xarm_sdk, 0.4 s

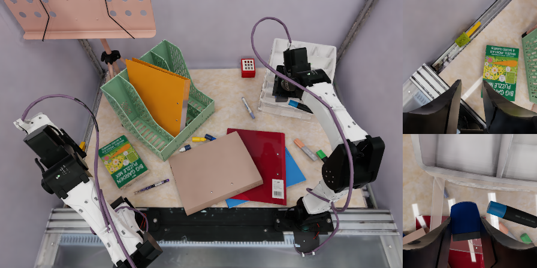R 416 -246 223, 68 -8 -73, -14 -99 -3, 41. L 139 440 287, 58 57 -58, 70 -71 0, 30. Camera -169 13 937, 50 4 -87, 1 -100 -4
right.set_servo_cartesian([416.4, -245.9, 222.6, -177.8, -42.9, -9.8])
right.set_gripper_position(383)
left.set_servo_cartesian([139.3, 439.9, 287.4, 179.6, -54.6, 45.0])
left.set_gripper_position(275)

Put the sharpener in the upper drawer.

right.set_servo_cartesian([424.7, -240.2, 198.8, -174.9, -42.7, -8.3])
right.set_gripper_position(245)
left.set_servo_cartesian([139.2, 439.7, 287.4, 179.7, -54.6, 45.0])
left.set_gripper_position(273)
